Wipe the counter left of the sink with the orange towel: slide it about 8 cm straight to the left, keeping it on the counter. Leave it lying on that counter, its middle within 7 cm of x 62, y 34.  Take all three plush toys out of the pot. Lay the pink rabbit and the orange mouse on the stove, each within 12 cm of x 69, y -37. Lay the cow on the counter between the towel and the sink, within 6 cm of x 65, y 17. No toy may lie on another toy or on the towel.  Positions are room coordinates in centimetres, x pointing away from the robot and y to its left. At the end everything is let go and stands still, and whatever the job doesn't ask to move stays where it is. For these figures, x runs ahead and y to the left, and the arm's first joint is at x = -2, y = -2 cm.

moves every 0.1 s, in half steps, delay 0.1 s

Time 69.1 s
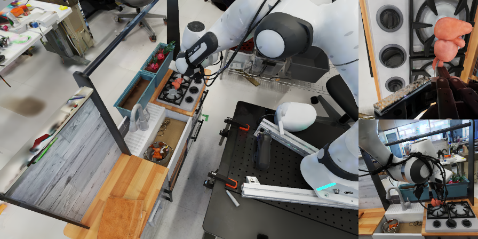C556 R503696454486596522407480531001e567567363

R514504562
R513514567
R510524570
R508528570
R505538567
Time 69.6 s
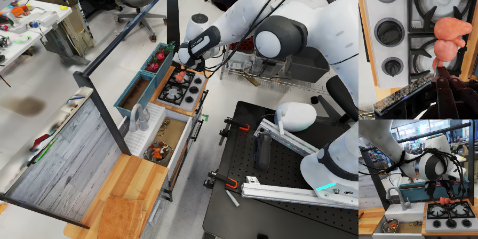C556 R507696467486597522407480531001e571574368

R501544557
R496546546
R494542536503496497499
R492536527503496497499
R494532520
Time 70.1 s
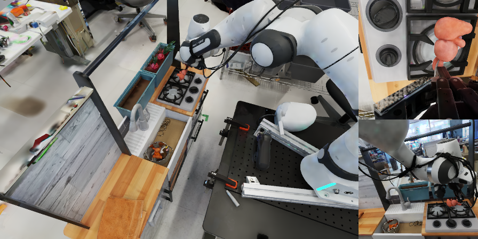C556 R509703475486597522407480531001e573585372

R495528515
R497526513
R498524511
R498524511
R497520507
